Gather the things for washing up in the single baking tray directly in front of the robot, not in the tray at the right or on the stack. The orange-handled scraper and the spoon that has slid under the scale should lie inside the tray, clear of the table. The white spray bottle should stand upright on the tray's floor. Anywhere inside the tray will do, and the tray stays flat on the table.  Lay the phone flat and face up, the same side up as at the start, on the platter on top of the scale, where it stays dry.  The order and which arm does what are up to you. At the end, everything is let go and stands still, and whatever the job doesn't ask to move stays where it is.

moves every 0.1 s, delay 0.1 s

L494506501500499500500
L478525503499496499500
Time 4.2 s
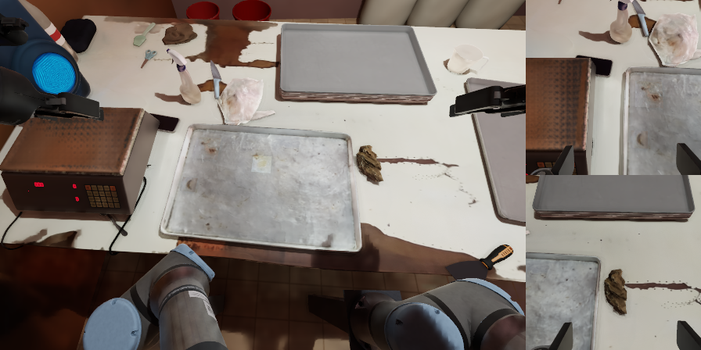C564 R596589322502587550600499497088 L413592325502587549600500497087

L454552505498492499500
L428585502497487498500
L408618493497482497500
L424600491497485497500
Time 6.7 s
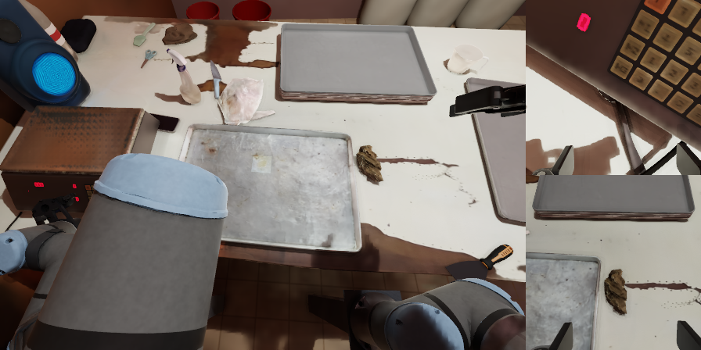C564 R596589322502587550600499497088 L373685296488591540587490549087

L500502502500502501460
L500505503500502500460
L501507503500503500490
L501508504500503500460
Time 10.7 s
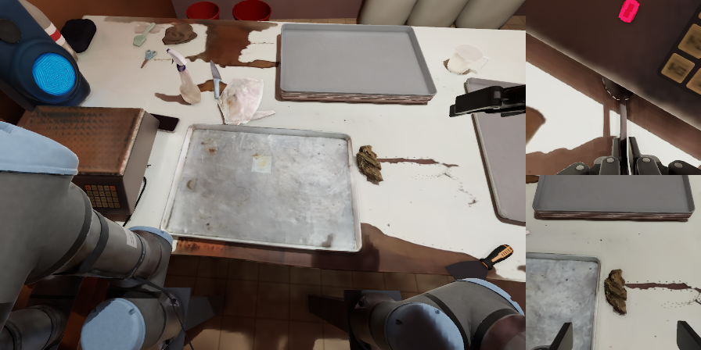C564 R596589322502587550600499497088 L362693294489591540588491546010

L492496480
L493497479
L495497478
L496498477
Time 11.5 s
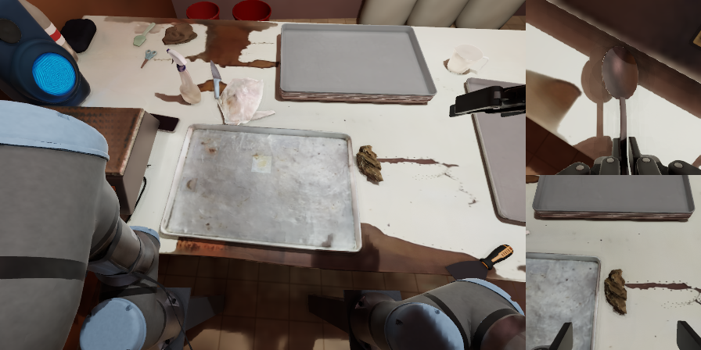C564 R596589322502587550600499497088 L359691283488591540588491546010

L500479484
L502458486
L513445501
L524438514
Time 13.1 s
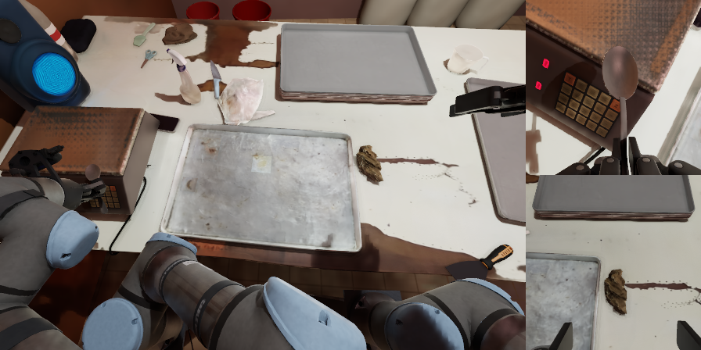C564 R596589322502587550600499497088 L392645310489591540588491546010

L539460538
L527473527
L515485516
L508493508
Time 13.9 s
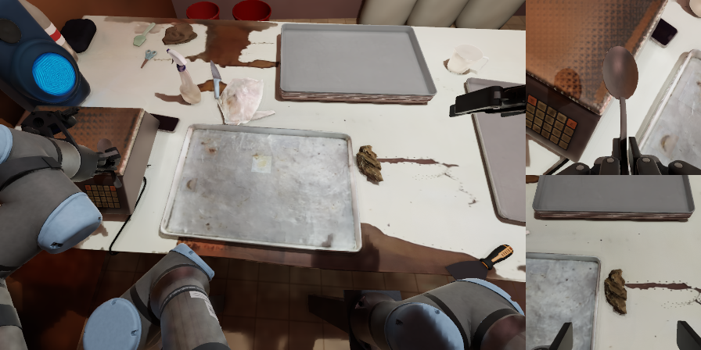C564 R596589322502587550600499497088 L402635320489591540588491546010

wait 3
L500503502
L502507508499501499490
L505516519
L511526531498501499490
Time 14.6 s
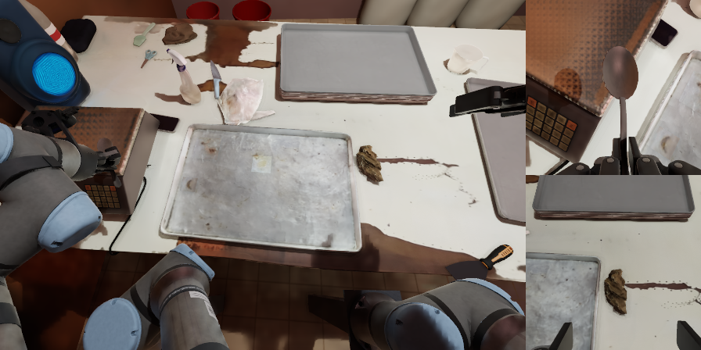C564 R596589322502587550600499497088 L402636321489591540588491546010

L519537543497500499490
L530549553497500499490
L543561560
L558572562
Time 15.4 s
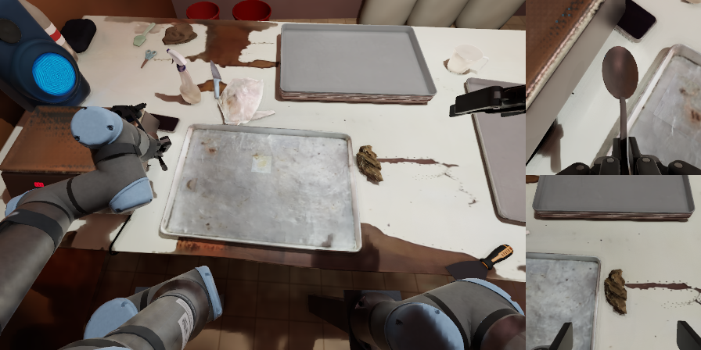C564 R596589322502587550600499497088 L423664346490592538589491546010

L577568519501500501490
L581570512502500501490
L579567505
L570559499503500501490
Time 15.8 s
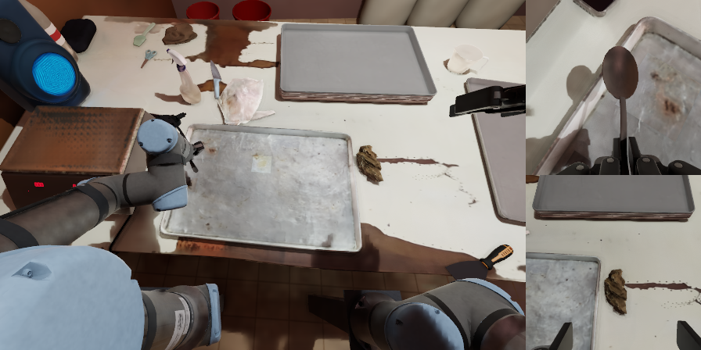C564 R596589322502587550600499497088 L441680351489592539589491546010

L553545496
L535529496
L520517496
L511509497
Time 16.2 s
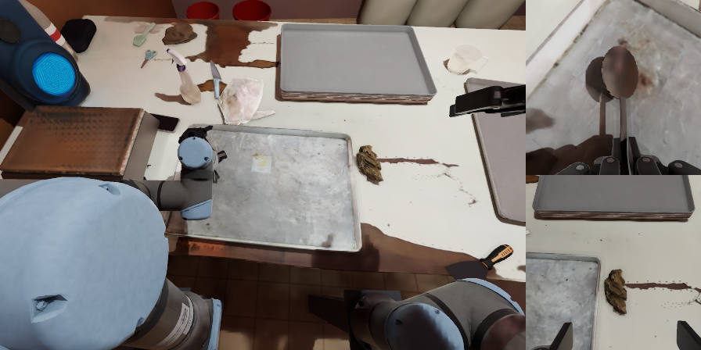C564 R596589322502587550600499497088 L453690351489591540589491545010

L505505498
L503502499
L502501499
hold
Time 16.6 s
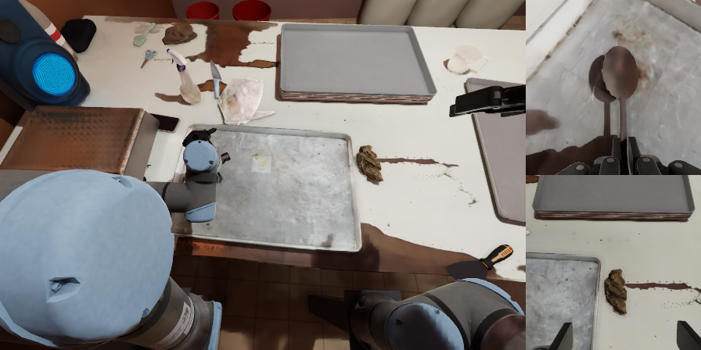C564 R596589322502587550600499497088 L454691351489591541589491545010

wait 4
L499505500
L499510500
L499511500
L499510500
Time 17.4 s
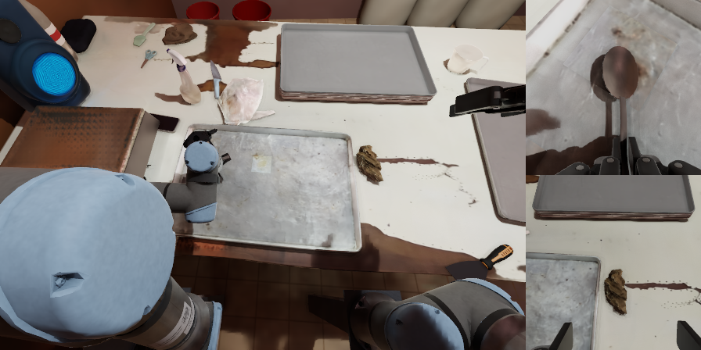C564 R596589322502587550600499497088 L454692350489591540589491545010

L499506501500500500530
L500503501500500500530
L500501501500500500530
L500500501500500500530
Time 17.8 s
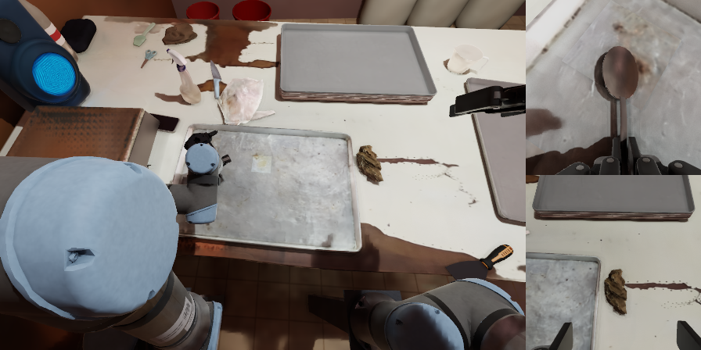C564 R596589322502587550600499497088 L454694350489591540589491545015

L498479506500500500535
L496459511500500500520
L493440519500500500529
L490428526500500500529
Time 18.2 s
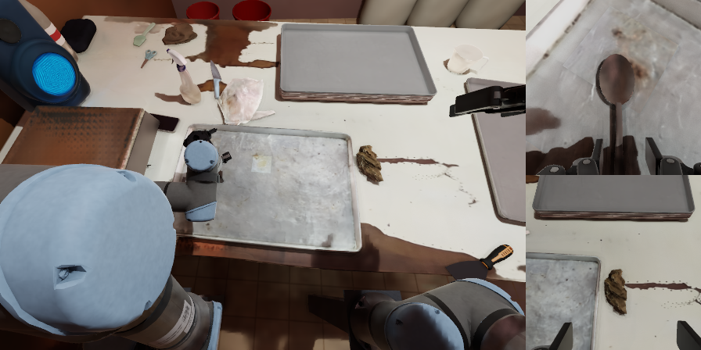C564 R596589322502587550600499497088 L454689352489591540589491546045

L488423531500500500540
L487420534500500500537
L490438526500500500529
L493457517500500500519
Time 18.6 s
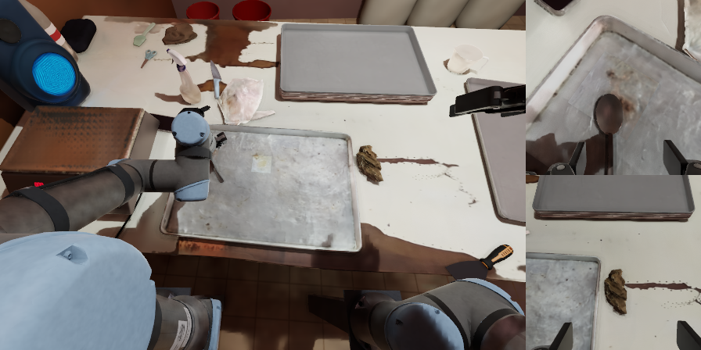C564 R596589322502587550600499497088 L451671360489591540589491546077

L496474509501500500511
L498486504
L499493502
L499496501
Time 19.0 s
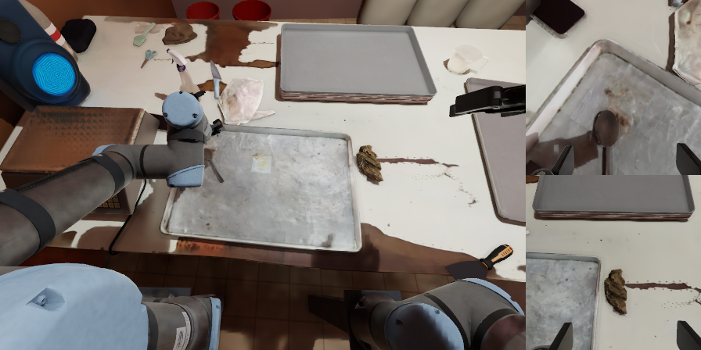C564 R596589322502587550600499497088 L450665362489591540589491546087

L499498501
hold
hold
hold
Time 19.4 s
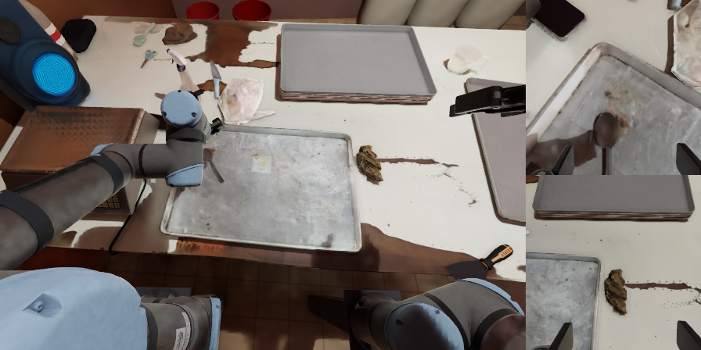C564 R596589322502587550600499497088 L450664362489591541589491545087

hold
L500500501
L500498507499499499500
L498495517498498499500
L497492529497497498500
L495489541496496498500
L493485552495495497500
L490482562494494497500
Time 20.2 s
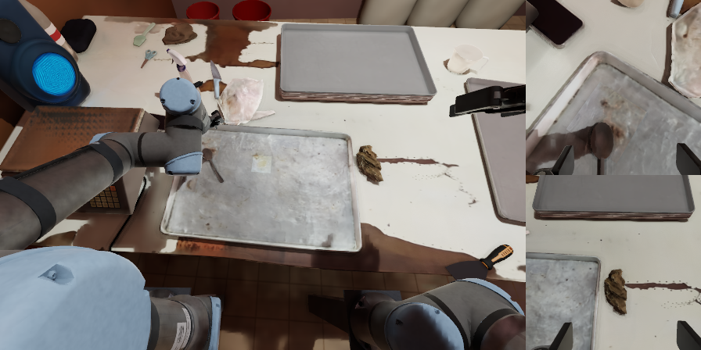C564 R596589322502587550600499497088 L449662370489592538587490548087

L488478570493493496500
L485476577493493496500
L483474581492492496500
L481473584492491495500
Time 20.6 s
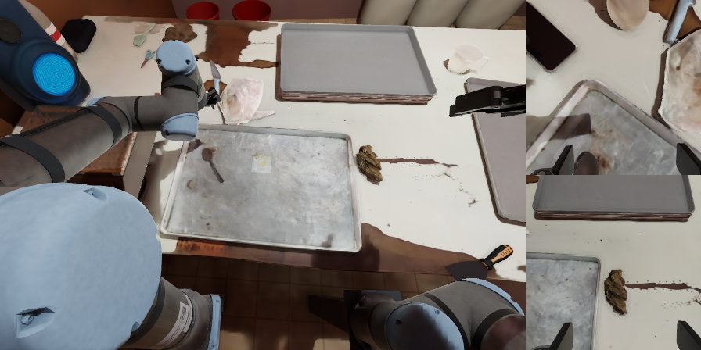C564 R596589322502587550600499497088 L446656387490594533584490553087

L479473584491490495500
L477473583491489495500
L475473580490489495500
L473474576490489495500
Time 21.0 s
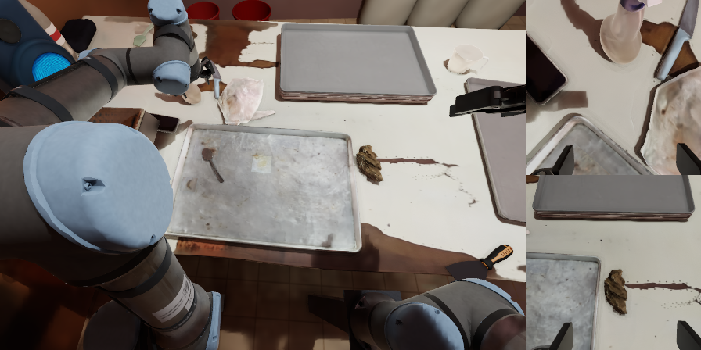C564 R596589322502587550600499497088 L441649408492596525579491561087

L472475570490489495500
L471477564490489495500
L471479556490489495500
L472482549490489495500
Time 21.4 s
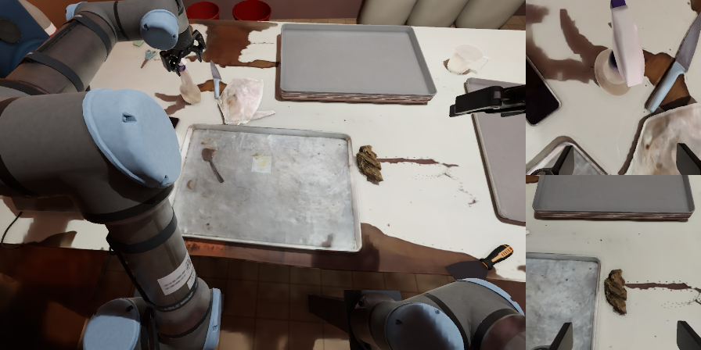C564 R596589322502587550600499497088 L434643425494598516573493568087

L473485541491489495500
L474487534491489496500
L476490527492490496500
L478492520492491496500
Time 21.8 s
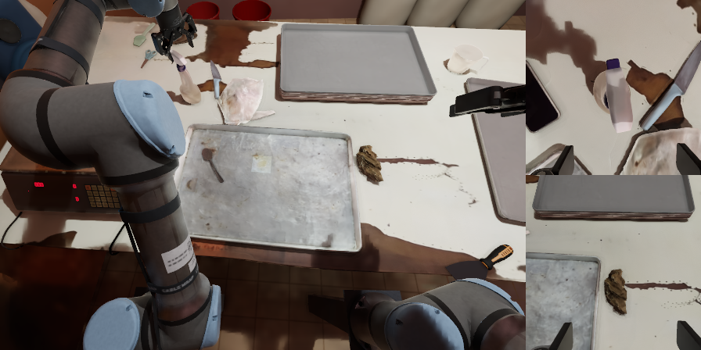C564 R596589322502587550600499497088 L428639435496600509566496575087

L481494515493492497500
L483496510493493497500
L486497506494494498500
L489499504495495498500
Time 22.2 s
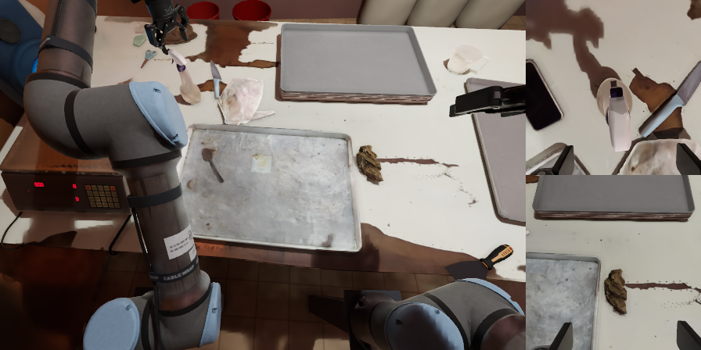C564 R596589322502587550600499497088 L423637439499600503561499579087

L492500502497496498500
L495501501498497499500
L497502500
L499502500
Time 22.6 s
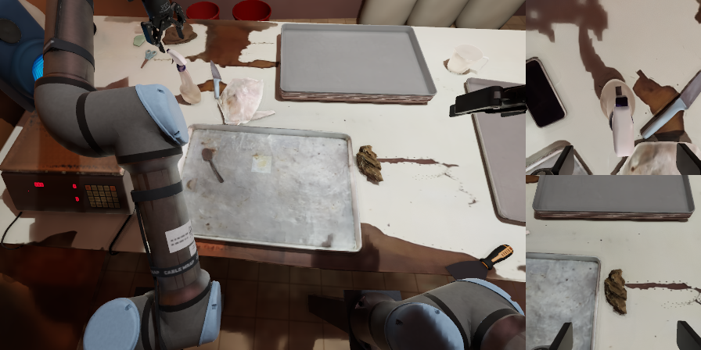C564 R596589322502587550600499497088 L421636439500600501559500581087

hold
hold
hold
hold
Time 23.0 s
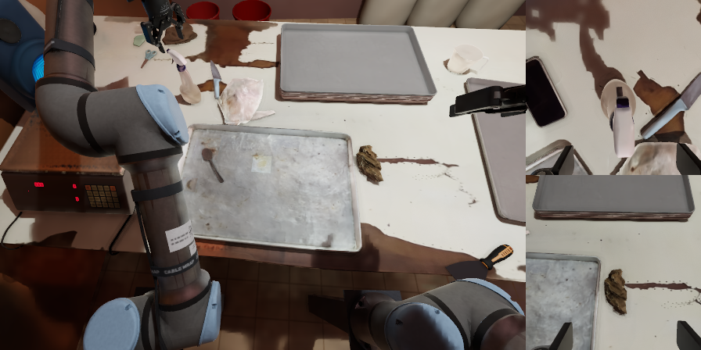C564 R596589322502587550600499497088 L421637439500600500558500581087

hold
hold
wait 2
L500505501500498500484
L500511502500496500484
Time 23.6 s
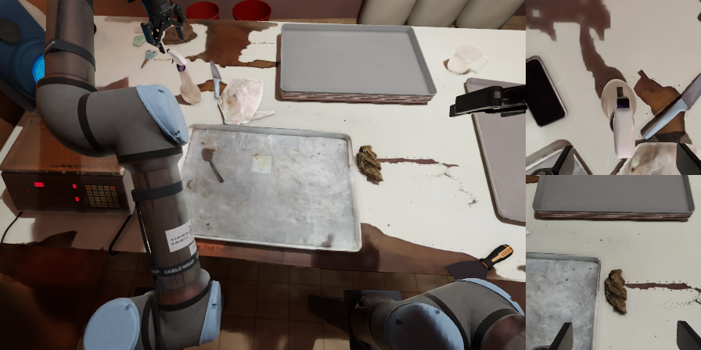C564 R596589322502587550600499497088 L421637439500600500558500582087

L500517503500493500484
L500521503500492500490
L500522503500493500476
L500523502500495500484
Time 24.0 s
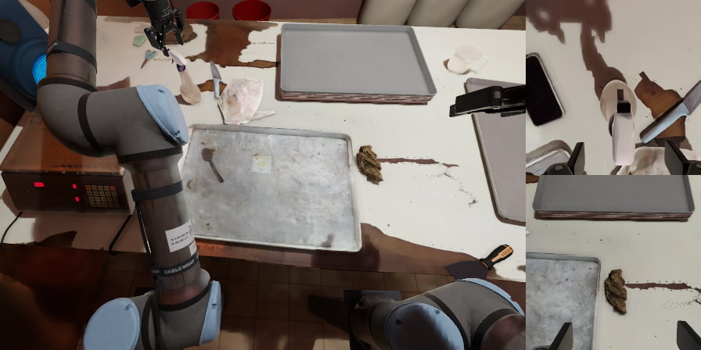C564 R596589322502587550600499497088 L421642440500600499553500585071

L500522501500497500484
L501521500501499500484
L501517500501500500492
L501512500
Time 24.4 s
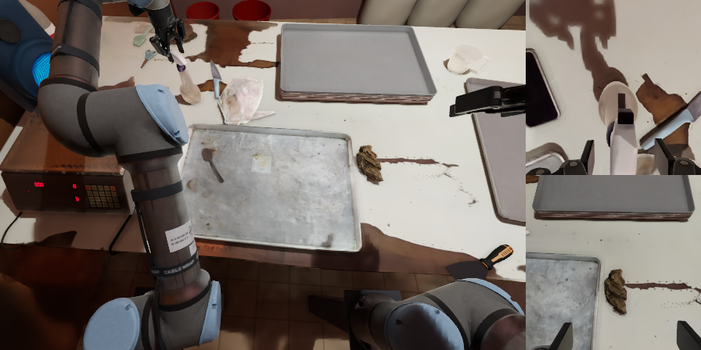C564 R596589322502587550600499497088 L421648440500600499551501586055

L501507500
L501504500
hold
L501499500500500500460
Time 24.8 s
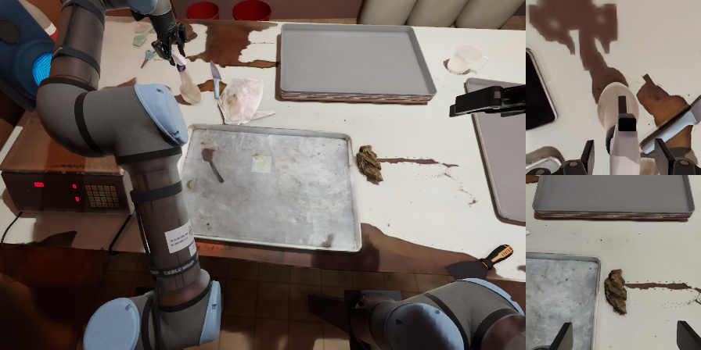C564 R596589322502587550600499497088 L421650440500600500551500586055

L500498500500500500460
L500497500500500500460
L500497500
L500499500500500500460
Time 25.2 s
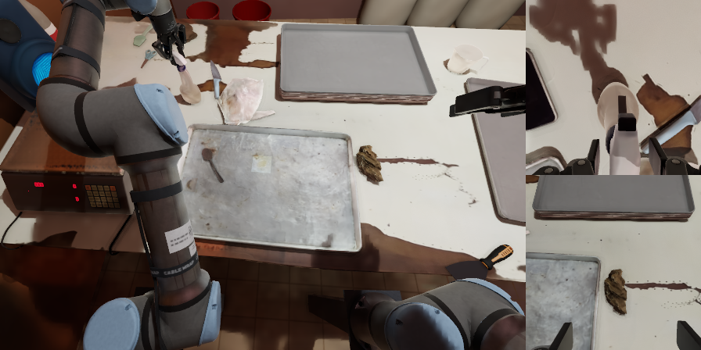C564 R596589322502587550600499497088 L421650440500600500551500586031

L500500500500500500469
L505478496500500500479
L509455491500500500479
L522441478500500500479
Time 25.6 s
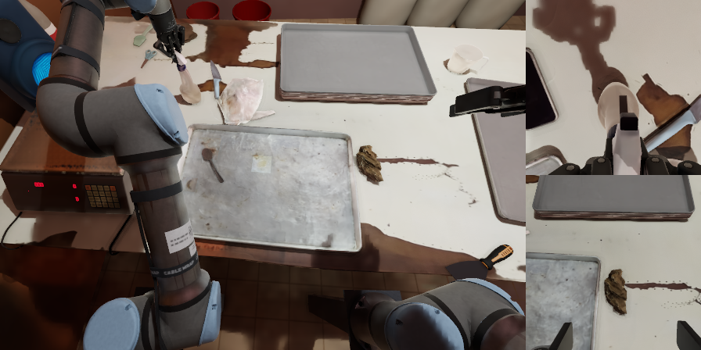C564 R596589322502587550600499497088 L421648440500600499552501586022

L533432466
L542430456
L535447462
L538449459
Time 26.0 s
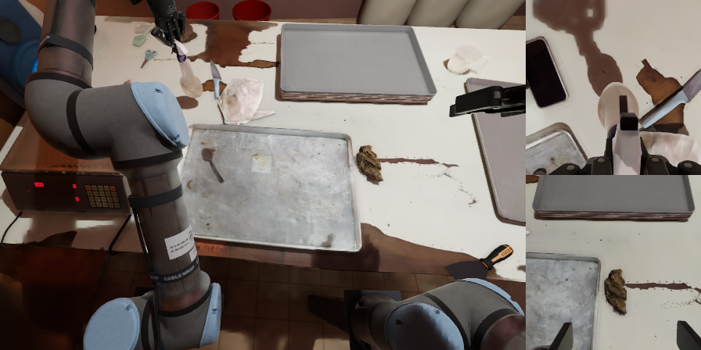C564 R596589322502587550600499497088 L429631432500600500552500586022

L540449456
L545444452
L536455461
L525468472
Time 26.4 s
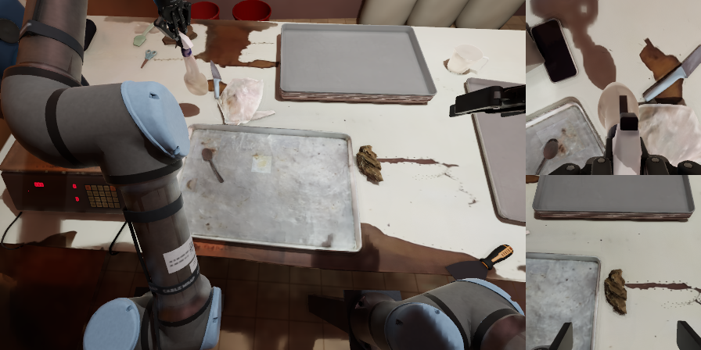C564 R596589322502587550600499497088 L439619422500600500552500586022

L514482484
L507491491
L503496496
L501498498
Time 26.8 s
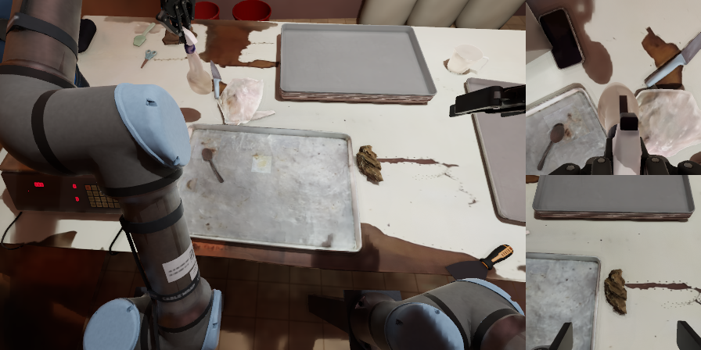C564 R596589322502587550600499497088 L442615418500600500552500586022

hold
hold
L499501501
L499501501
L499501501
L499501501
L499501501
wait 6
L504501499
L513505495
L526510488
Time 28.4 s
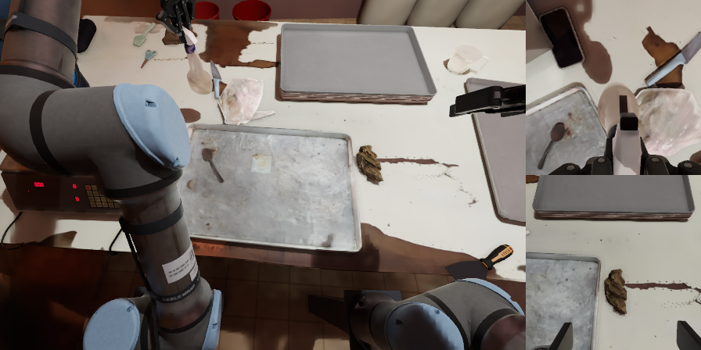C564 R596589322502587550600499497088 L443615418500600500552500586022

L543517477
L558521466
L570529454
L579535442
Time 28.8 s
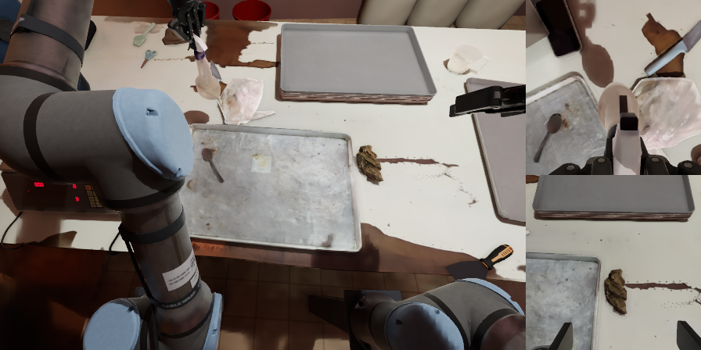C564 R596589322502587550600499497088 L453620412500600499552501586022

L583541430
L583545419
L579548411
L573549407
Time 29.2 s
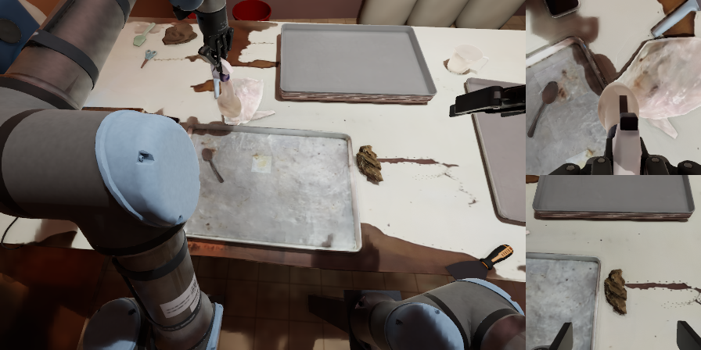C564 R596589322502587550600499497088 L473630396500600499552501586022

L563547408
L553543414
L541537425
L529527443
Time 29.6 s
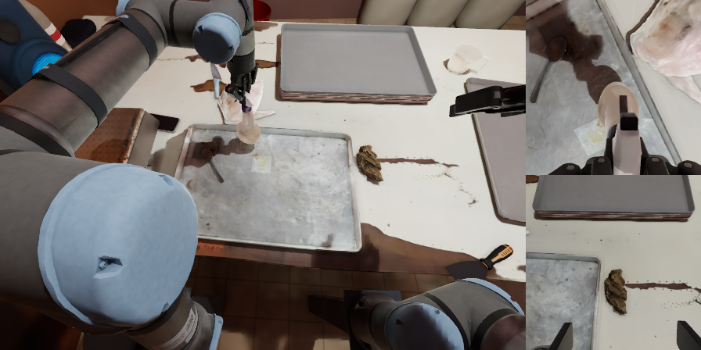C564 R596589322502587550600499497088 L488641375500600499552501586022

L518517462
L510509477
L505504487
L502502493
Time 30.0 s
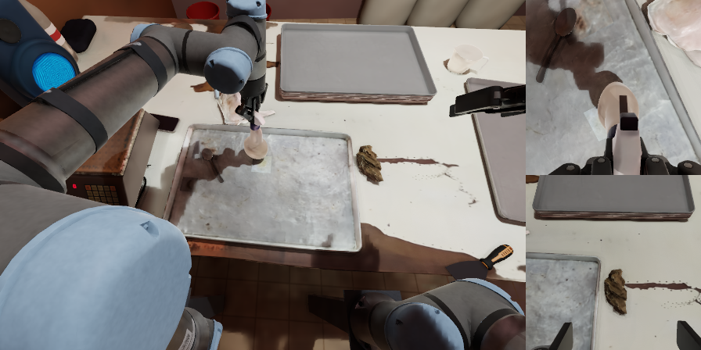C564 R596589322502587550600499497088 L492646366500600499552501586022

L501500497
hold
hold
L499499502
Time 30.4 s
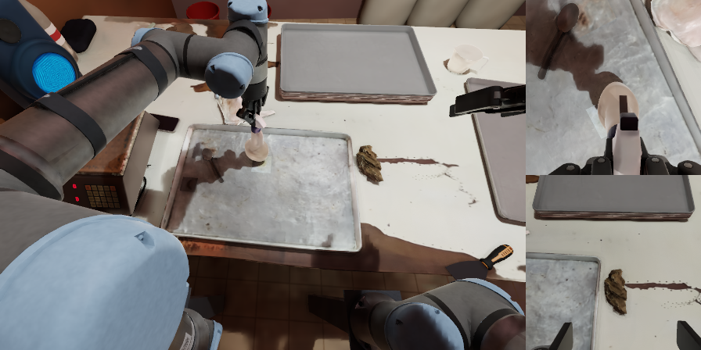C564 R596589322502587550600499497088 L493646365500600500552500586022

L499499502
L499499502
hold
hold
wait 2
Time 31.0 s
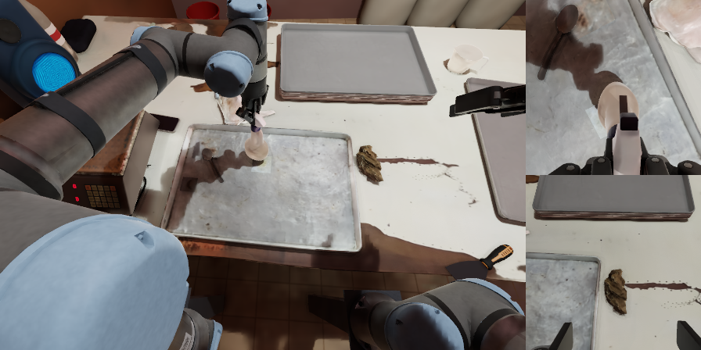C564 R596589322502587550600499497088 L493646365500600500552500586022

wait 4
L500505499
L500510499
L500511500
L500510500
L500507500
L501504500
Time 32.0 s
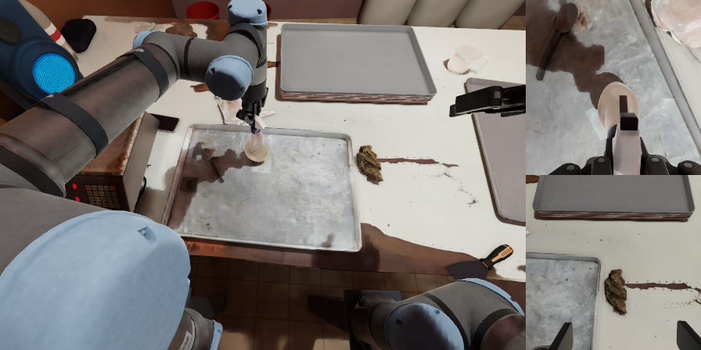C564 R596589322502587550600499497088 L493648365500600500552500586022

L501502500500500500530
L500501500500500500530
L500500500500500500530
L500500500500500500530
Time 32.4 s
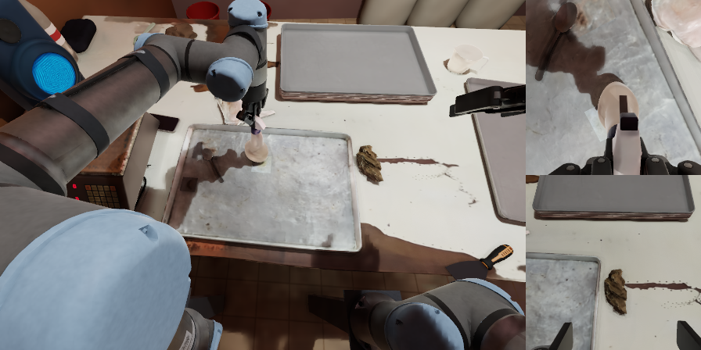C564 R596589322502587550600499497088 L493649365500600500552500586023

L498479501500500500532
L496458501500500500515
L481445508500500500536
L467437514501500500536
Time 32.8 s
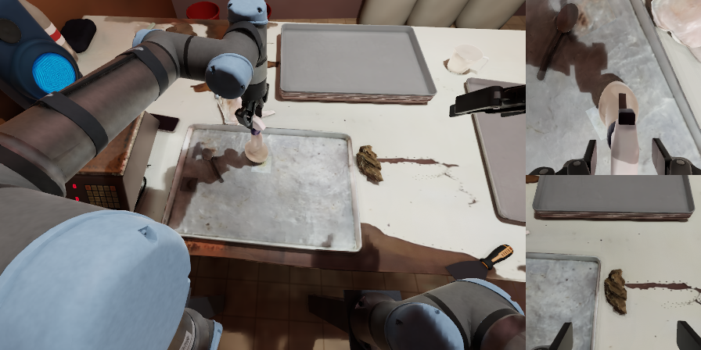C564 R596589322502587550600499497088 L492644365500600499552501586053

L469451513501500500534
L475466510501500500532
L485480506501500500523
L492489503500500500508
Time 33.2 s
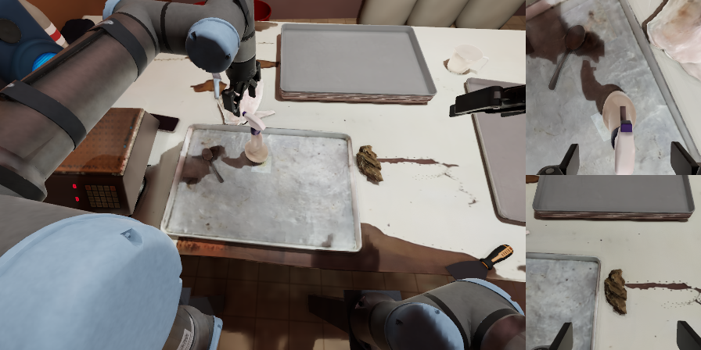C564 R596589322502587550600499497088 L485633368500600500552500586088

L495493501
L498496500
L499498500
hold
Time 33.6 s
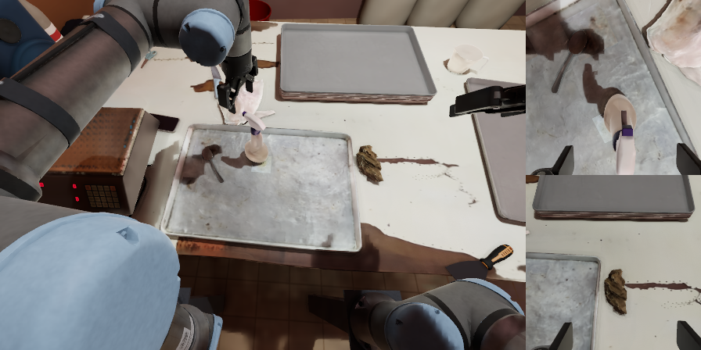C564 R596589322502587550600499497088 L484631369500600500552500586087

hold
hold
L501501500
L501501500
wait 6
L495506505501499501500
L482518518502498504500
L461537537505496508500
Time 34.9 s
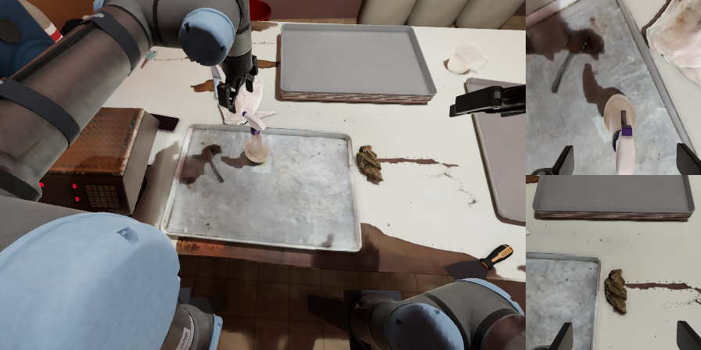C564 R596589322502587550600499497088 L484632369499600500551500586087

L435558557508493513500
L409577573510491518500
L422565560508492516500
L405575562509490519500
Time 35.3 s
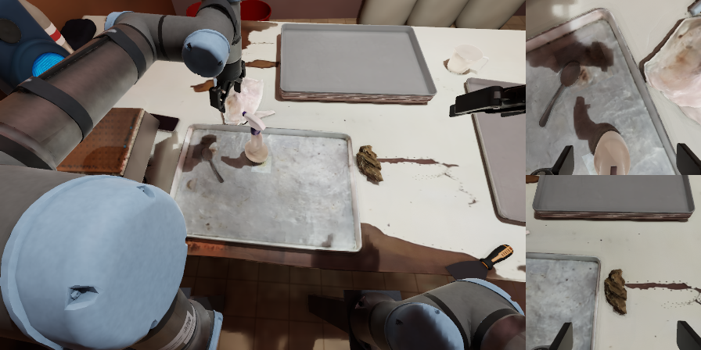C564 R596589322502587550600499497088 L468646383488599506546500589087

L389582559510488522500
L408566545508490518500
L393573541508488520500
L385575533508487522500
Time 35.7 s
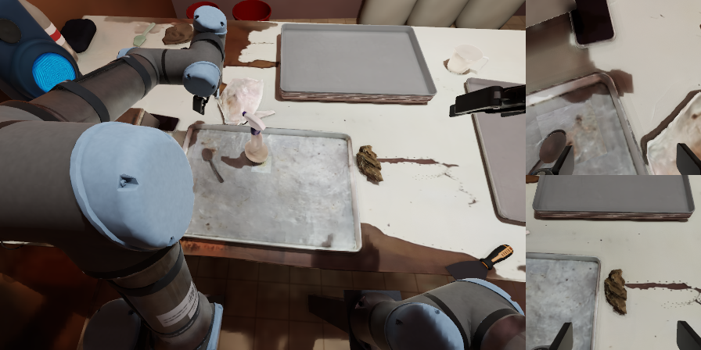C564 R596589322502587550600499497088 L445664396472595512538500592087

L408559523506490518500
L402560516506489519500
L406556508506489518500
L412551502505489517500
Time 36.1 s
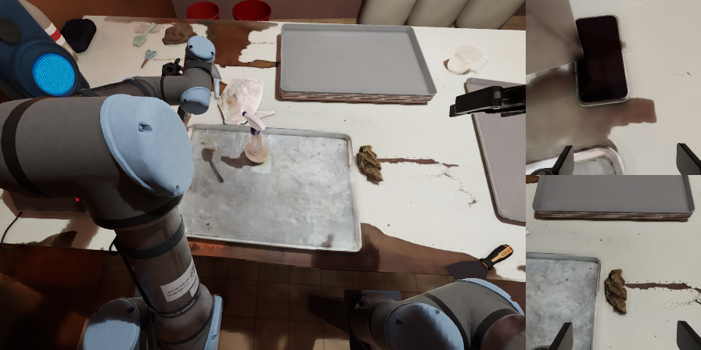C564 R596589322502587550600499497088 L421679402456589513529500596087

L428541499504491514500
L451527497503494510500
L471516498501496506500
L484508498501498503500
